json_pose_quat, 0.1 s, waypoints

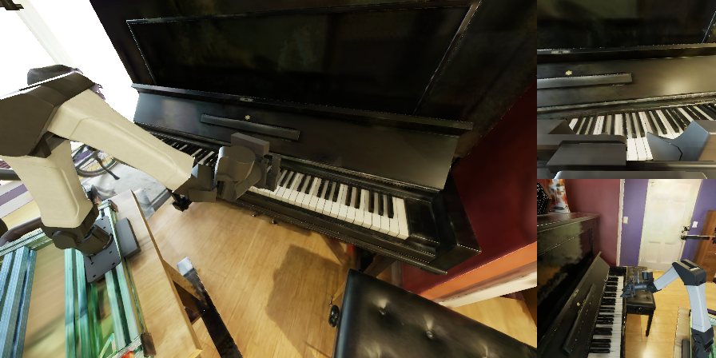R 475 -172 101, 93 29 -24, 29 -96 -3, 73. Camera 215 -486 476, 45 55 -71, 73 -68 -5
{"arm": {"position": [0.475, -0.172, 0.101], "rotation": [0.102, -0.781, -0.107, -0.607], "gripper": 0.073}}

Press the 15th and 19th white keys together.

{"arm": {"position": [0.500, -0.197, 0.056], "rotation": [0.130, -0.729, -0.146, -0.657]}}
